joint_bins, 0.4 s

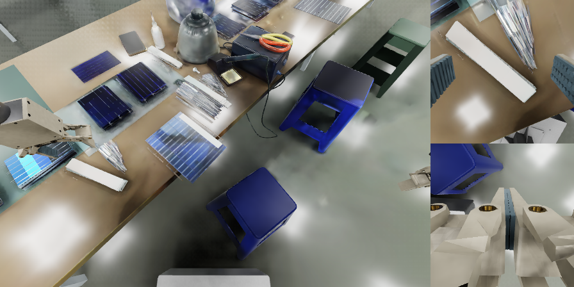R joints 82 68 82 94 -14 35 -13, 504 -465 100, 0 0 -100, 5 -100 0, 0. L joints -82 65 37 -113 -111 64 -92, 580 337 133, 16 6 -98, 34 -94 0, 76. Base. Head 0 62. Camera 382 -1 541, 47 0 -88, 0 -100 1

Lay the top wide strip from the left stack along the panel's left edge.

128 128 128 128 128 128 128 0 130 131 133 131 122 125 98 233 128 128 128 128 128
